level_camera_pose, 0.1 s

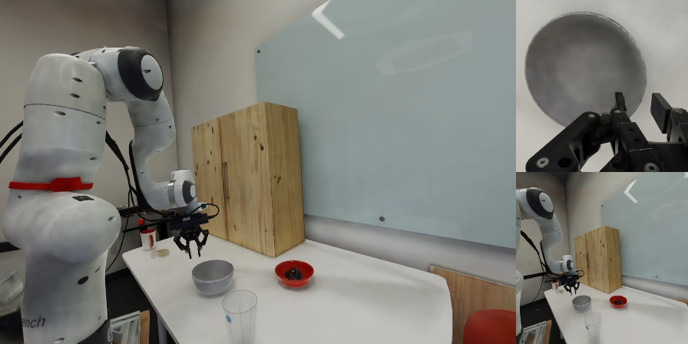R -278 356 825, 7 100 6, -96 8 -26, 31. Camera 511, 0 5 100, 100 6 0
R430589456507600506404508474031

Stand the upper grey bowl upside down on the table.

R429594455507600506404508474032
